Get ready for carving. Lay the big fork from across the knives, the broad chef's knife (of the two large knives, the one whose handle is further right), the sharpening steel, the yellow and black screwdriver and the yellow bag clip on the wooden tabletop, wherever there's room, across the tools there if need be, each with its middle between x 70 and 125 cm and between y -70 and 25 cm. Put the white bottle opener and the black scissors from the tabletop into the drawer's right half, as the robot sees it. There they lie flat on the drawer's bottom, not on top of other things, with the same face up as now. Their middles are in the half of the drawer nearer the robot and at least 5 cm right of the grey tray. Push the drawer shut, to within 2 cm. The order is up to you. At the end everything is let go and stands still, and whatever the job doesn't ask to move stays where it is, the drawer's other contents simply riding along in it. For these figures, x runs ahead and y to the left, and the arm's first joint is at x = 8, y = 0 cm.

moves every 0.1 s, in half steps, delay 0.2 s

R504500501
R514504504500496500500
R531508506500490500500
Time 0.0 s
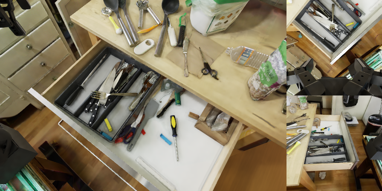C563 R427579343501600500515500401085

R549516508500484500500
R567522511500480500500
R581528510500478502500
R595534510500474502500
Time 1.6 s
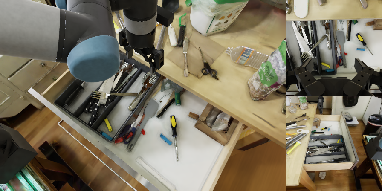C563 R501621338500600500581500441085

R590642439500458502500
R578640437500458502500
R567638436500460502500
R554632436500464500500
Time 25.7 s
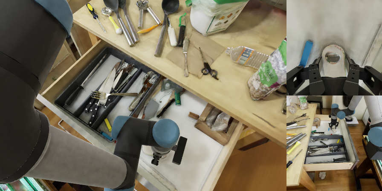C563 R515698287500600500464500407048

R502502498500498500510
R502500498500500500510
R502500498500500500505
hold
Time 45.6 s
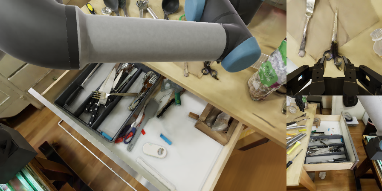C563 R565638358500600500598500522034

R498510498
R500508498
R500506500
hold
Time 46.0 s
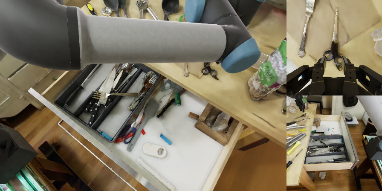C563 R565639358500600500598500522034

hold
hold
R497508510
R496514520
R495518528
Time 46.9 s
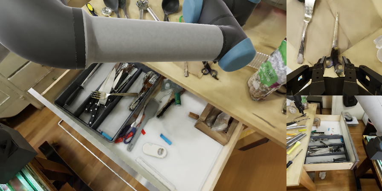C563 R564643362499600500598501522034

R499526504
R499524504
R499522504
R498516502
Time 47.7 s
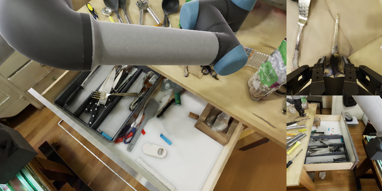C563 R564650364499600500598501522034

hold
hold
hold
hold
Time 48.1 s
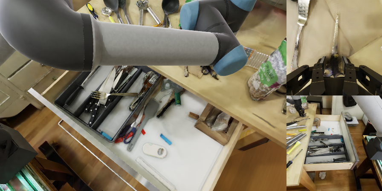C563 R564650364499600500598501522034

hold
hold
R500498500
R500498500500500500466
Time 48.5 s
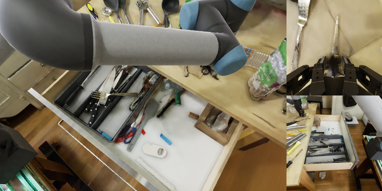C563 R563650364499600500598501522034

R500498500500500500466
R500498500500500500468
R500498500500500500481
R500498500500500500480
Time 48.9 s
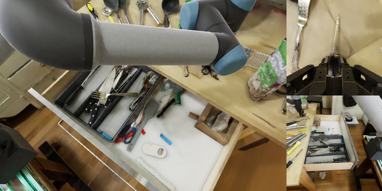C563 R564650364500600500598501522020

R500498500500500500480
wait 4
R500486500
R500474500
R500466500
R502464500
R502462500
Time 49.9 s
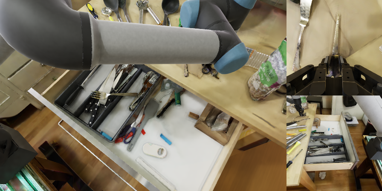C563 R563647364499600500598501522020

R502472500
R500484500
R500492500
R502492500
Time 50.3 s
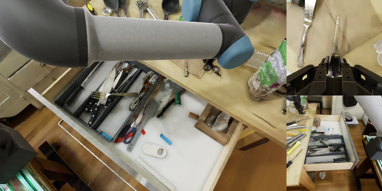C563 R563643364499600500598501522020

R502494500
R502494500
hold
hold
hold
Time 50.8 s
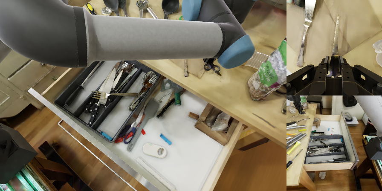C563 R564643364499600500598501522020

hold
R504500480500504498490
R517504428501514496490
R528508354501526490490
R529512290502536486490
R517512256502542484490
R498510248502544484490
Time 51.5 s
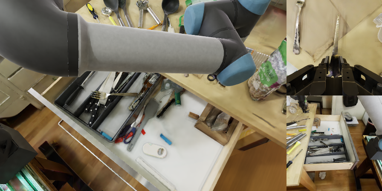C563 R567644347503600500599497512020

R479510268502542486490
R469508311500534488490
R473504378499522492490
R487502444499510496490
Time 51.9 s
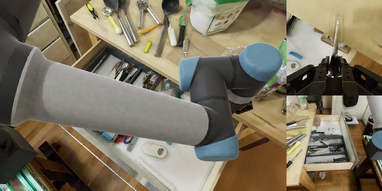C563 R566646304513599499598487485020

R496500483
hold
R498504498
R498504498
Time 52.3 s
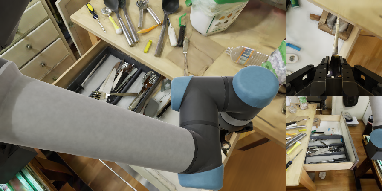C563 R563646293516599498596484479020

R498504498
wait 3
R478562479503510506490
R420690444506534519490
R353792417508556529490
R384712443505542521490
R413634467504528515490
R467550490501510506490
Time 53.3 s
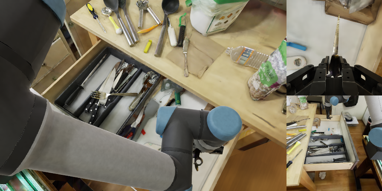C563 R544684282502600499589498454020

R473538493501508504490
hold
hold
hold
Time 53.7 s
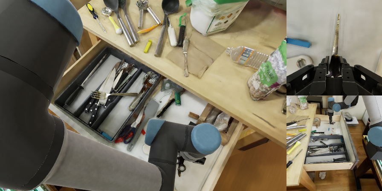C563 R539690281500600500587500450020

hold
R502512502
R500524502500498500490
R500534502
R500532502500496500490
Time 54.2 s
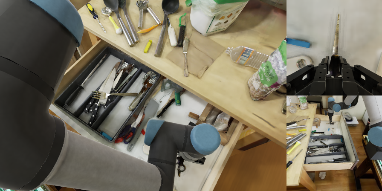C563 R540691281500600500587500450020

R500530502
R500520502
R500512502
R502508500
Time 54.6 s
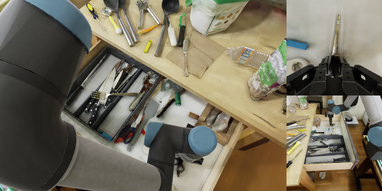C563 R539696281500600500587500451020

R502506500500498500514
R502506502500498500510
R500504502500500500510
hold
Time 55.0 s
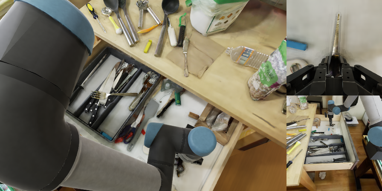C563 R539697281500600500588500452027

hold
hold
hold
hold
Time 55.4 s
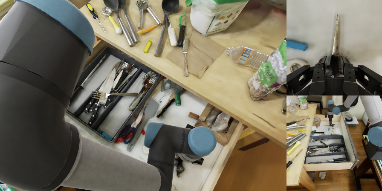C563 R539698281500600500588500452030

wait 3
R500488500
R500476500
R500466500
R500464500
R500470500
R500468500500500500492
R500466500500500500492
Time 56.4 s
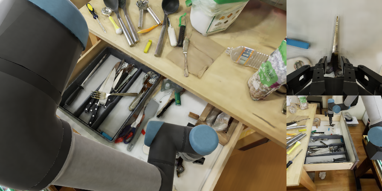C563 R540693281500600500588500452030

R500468500500500500493
R498482500
R498492500
R498494500
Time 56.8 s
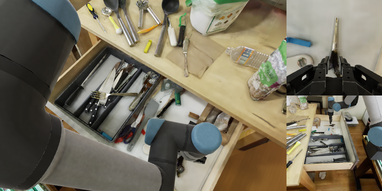C563 R540689281500600500588500452022

R500492500
R500492500
R500496500
hold
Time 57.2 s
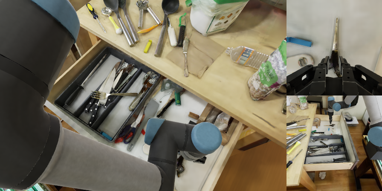C563 R540688281500600500588500452022

hold
R497498506
R492496519500504500500
R481494540500510500500
R468492560500518500500
R456490579500522500500
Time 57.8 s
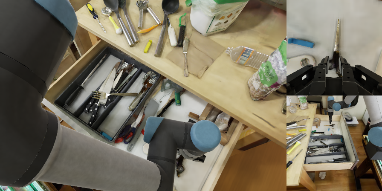C563 R538688283499600500587500450022

R446488594500526500500
R434486607500528500500
R421484613500532498500
R411484616500536498500
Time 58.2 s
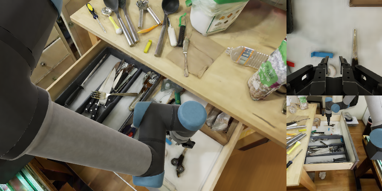C563 R530686298499600500579501438022

R401484614500538500500
R393484613500538500500
R386482607500538500500
R381482600500540498500
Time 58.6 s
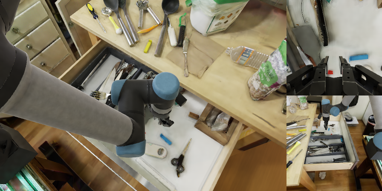C563 R513683319499600500563501422022

R378484589500540500500
R379486577500538500500
R385486568500534500500
R392486557500532498500
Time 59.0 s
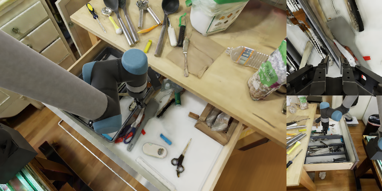C563 R490680337499600500541500409022

R401488546500528498500
R413490535500524500500
R428492527500520500500
R447494518500516500500
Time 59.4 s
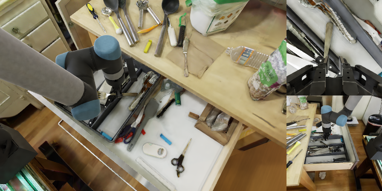C563 R470678347500600500522500403022

R468496510500510500500
R487498504
hold
hold
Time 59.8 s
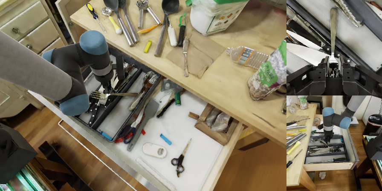C563 R461677350499600500513500401022

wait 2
R504512501
R506524503
R510532503
R510534501
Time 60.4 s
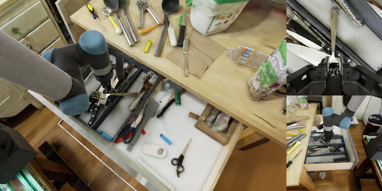C563 R462678350499600500513500401022

R510534501500502500500
R508526501
R506526501
R504526501
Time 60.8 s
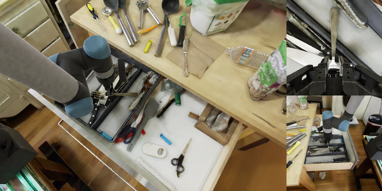C563 R463683350500600500513500401022

R502530500
R502528500
R502524498
R502518498
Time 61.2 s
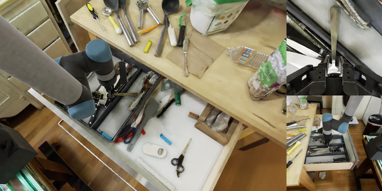C563 R463688350500600500512500401022

R502512500
R502508500
R502506500
R502504500
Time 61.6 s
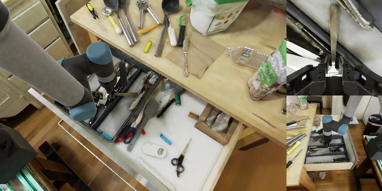C563 R463690350500600500512500401022

R500504500
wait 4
R500500500
R500498500
R500498500500500500478
R500498500500500500478
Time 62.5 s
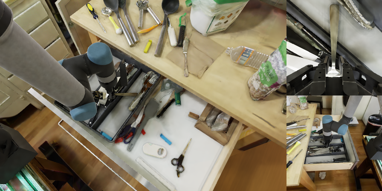C563 R463691350500600500512500401022

R502498500500500500479
R502498500500500500491
R500498500500500500491
R500498498500500500491
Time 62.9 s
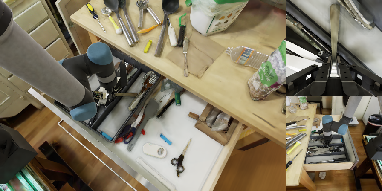C563 R463691350499600500512500401009

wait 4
R500488500
R500476500
R500468500
R500468500
R498468500
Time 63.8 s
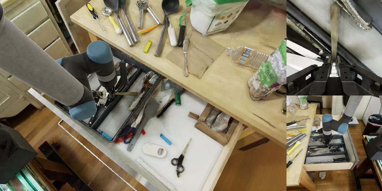C563 R464688350499600500512500401009

R498480500
R498492500
hold
hold
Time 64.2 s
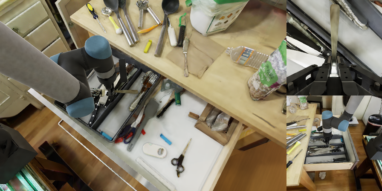C563 R464683350499600500512500401009

R520478499500496498491
R572420489503488492491
R627342472506476485491
R649286450506470481491
R628280442504470480491
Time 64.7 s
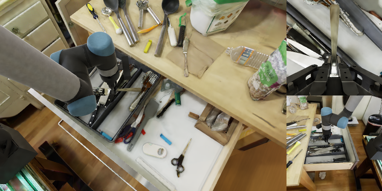C563 R471674349502600501517501402009

R585336452502478486491
R537420476501490492491
R511478493
hold
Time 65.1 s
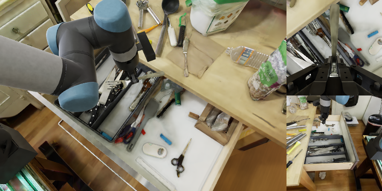C563 R491641340512599505533501406009

hold
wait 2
R510498503500496500491
R529496512498488500491
R556494523498476502491
